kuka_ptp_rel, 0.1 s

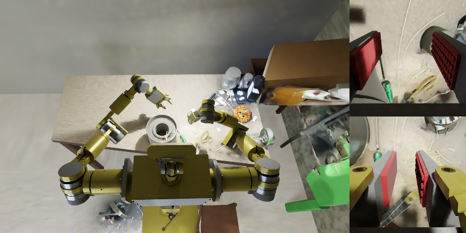R joints -44 94 -151 114 38 -123 -123, 420 -148 196, 21 10 -97, 45 -89 0, 18. L joints -144 -103 134 -62 -46 85 -74, 566 17 162, 5 -49 -87, 39 -79 47, 48. Camera -164 9 1372, 47 -3 -88, -3 -100 2

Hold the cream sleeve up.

R: GRIP(19.9)
L: PTP_REL {A1 -0.62, A2 -2.20, A3 1.03, A4 3.73, A5 0.82, A6 -3.27, A7 -1.10}
L: GRIP(49.7)
